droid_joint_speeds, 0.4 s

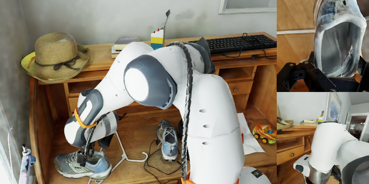R joints 21 24 9 -126 5 158 -40, 502 304 100, 6 15 -99, -90 44 1, 74. Camera -271 269 908, 82 -20 -54, -24 -97 0

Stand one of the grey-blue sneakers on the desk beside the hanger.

[0.00, 0.06, 0.00, 0.01, -0.01, 0.05, 0.00, 0.62]
